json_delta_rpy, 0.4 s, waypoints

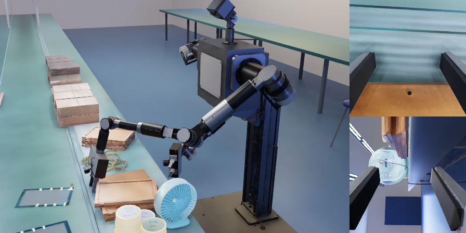R 372 41 3, 55 83 1, 0 1 -100, 40. L 744 76 14, 26 1 -96, 4 -100 0, 50. Base. Head 0 49. Camera 938 1626 894, -33 -88 -34, -94 35 0

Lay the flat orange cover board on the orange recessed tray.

{"right": {"position": {"x": -0.1, "y": 0.0, "z": -0.1}, "rotation": {"roll": -0.2, "pitch": 0.1, "yaw": -0.1}}, "left": {"position": {"x": -18.5, "y": -1.3, "z": 3.4}, "rotation": {"roll": -0.2, "pitch": 0.2, "yaw": -0.2}, "grip": 0.61}}
